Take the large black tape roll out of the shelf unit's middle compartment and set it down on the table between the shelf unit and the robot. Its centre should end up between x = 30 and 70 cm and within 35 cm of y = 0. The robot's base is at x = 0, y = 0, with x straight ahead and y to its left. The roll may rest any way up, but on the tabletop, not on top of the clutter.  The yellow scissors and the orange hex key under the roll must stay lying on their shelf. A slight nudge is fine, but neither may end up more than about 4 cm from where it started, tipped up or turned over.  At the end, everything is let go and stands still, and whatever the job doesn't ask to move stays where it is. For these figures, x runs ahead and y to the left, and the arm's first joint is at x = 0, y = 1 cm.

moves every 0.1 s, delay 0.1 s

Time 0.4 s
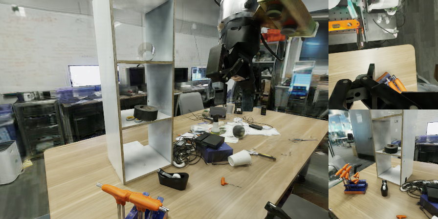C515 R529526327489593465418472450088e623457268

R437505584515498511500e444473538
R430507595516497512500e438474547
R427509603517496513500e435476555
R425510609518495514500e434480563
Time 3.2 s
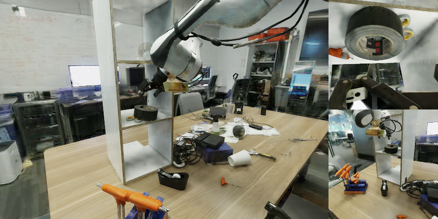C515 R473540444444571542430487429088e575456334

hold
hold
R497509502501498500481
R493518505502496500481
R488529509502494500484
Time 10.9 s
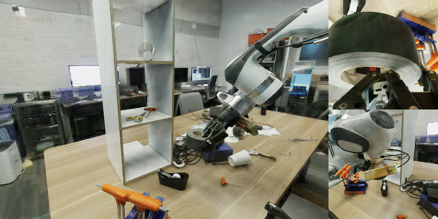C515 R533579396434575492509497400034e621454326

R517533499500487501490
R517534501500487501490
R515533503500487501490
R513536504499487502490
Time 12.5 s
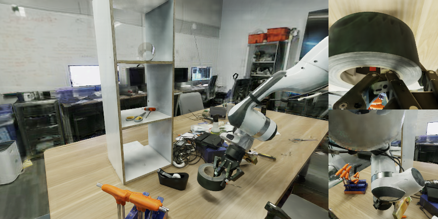C515 R553626397447577465555500417034e629483359

R502550501499488499490
R501543500498491499490
R500537499498494499490
R499527498498496499490
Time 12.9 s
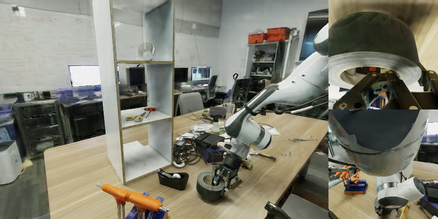C515 R554638398450578461562501422034e627492366

R500520497498497498490
R500514497499497498490
R501510497499497498490
R501508497499497498524
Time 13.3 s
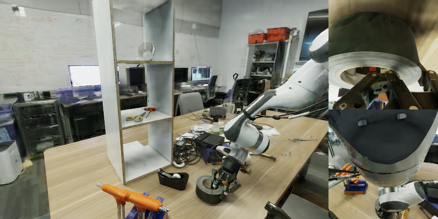C515 R554642398450577460563500422034e627496368

R501507496499497498524
R501505496499497498524
R502503495498497498516
R504493498498498498516
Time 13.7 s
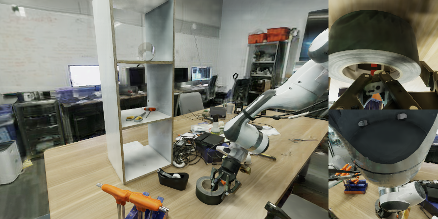C515 R554642399450577460563501423054e627496368

R507483500498498498509
R512464505499498498530
R517447508499499498522
R519441508499500497520
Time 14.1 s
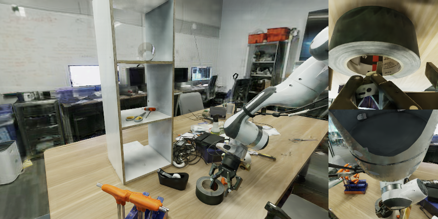C515 R554639400451577459565501424068e627495367

R520442505498501497511
R514460497498501497500
R508478491497502497500
R503492488497502498500
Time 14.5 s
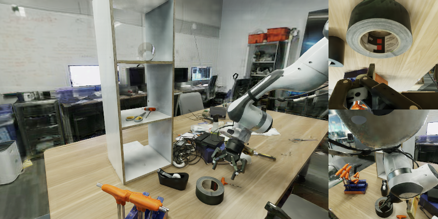C515 R560622406452578459566502425088e628484360

R500499487497502499500
R499500489497502499500
R500500491497502499500
R500500493498502499500
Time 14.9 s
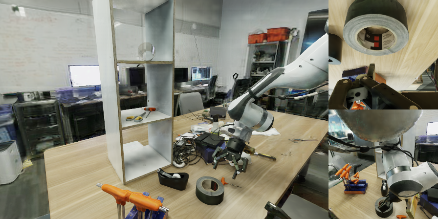C515 R560621404452578459566501425088e627482359

R501499496
R501499498
hold
hold
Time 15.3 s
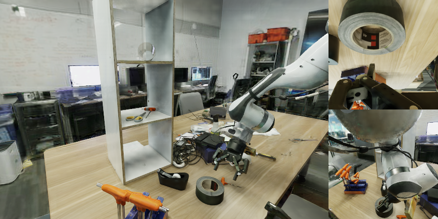C515 R560621403452577458565499424088e628482359

hold
hold
hold
hold
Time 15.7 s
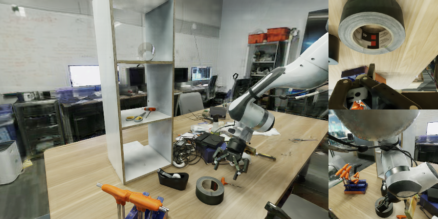C515 R560621403453577458565499424088e627481359

hold
hold
hold
hold
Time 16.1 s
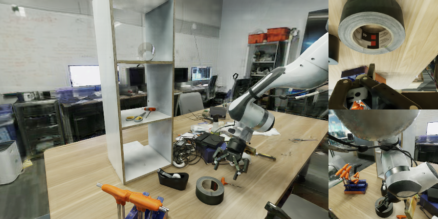C515 R560621403453577458565499424088e627481359

hold
hold
hold
hold
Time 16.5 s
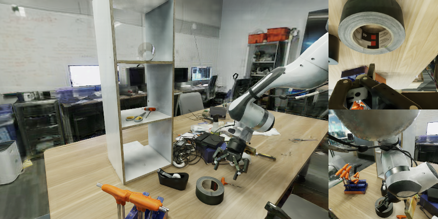C515 R560621403453577458565499424088e627481359

hold
hold
hold
hold
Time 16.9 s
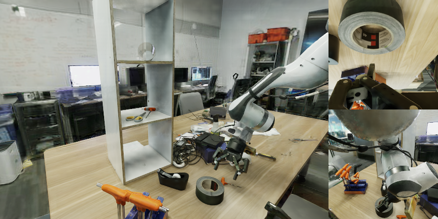C515 R560621403453577458565499424088e627481359

done
